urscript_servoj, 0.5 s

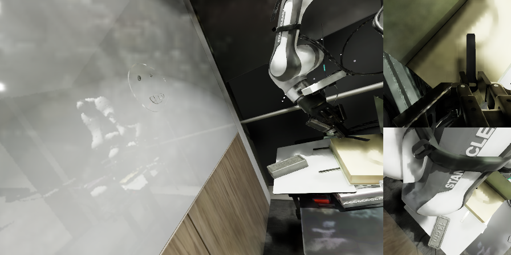R joints -8 -11 -18 -170 10 128 12, 177 -35 114, -37 40 -84, 71 70 2, 20. Camera 226 604 444, 62 -76 -18, -74 -50 -44
servoj([-0.1461, -0.1900, -0.3156, -2.9590, 0.1684, 2.2401, 0.2135])
rq_move(199)

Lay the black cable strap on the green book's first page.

servoj([0.0034, -0.1090, -0.2301, -2.9777, 0.2684, 2.3120, 0.0759])
rq_move(255)
